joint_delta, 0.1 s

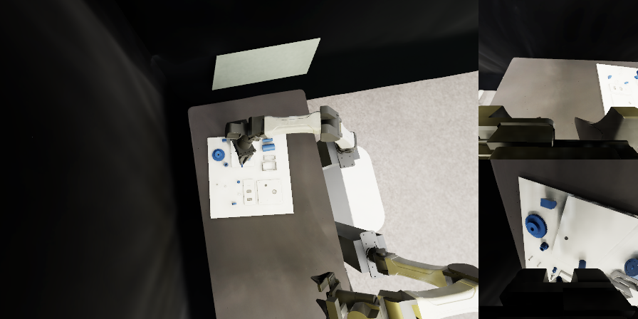R joints -13 128 110 -55 -19 70, 494 -264 83, 34 26 -90, -92 -12 -38, 9. L joints -1 71 72 -42 0 -1, 332 244 223, 74 -2 -67, -1 -100 2, 73. Camera 520 -124 1058, -2 -16 -99, -98 20 -1

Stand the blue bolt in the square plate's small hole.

R534418424584543413491
